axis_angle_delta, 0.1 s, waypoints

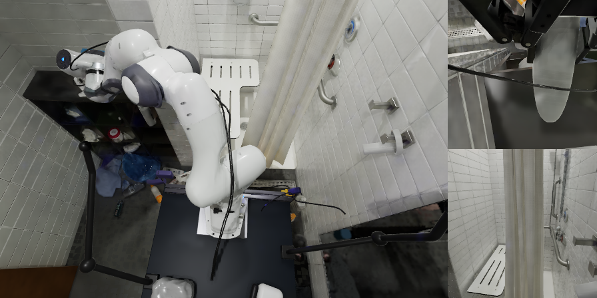R 530 576 597, 52 -3 -85, 10 100 2, 42. Camera -223 -5 1390, 46 3 -89, 6 -100 0

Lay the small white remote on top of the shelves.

position: 8.7 4.6 -6.0; rotation: -0.15 -0.46 0.87 8.5; gripper: 0.2
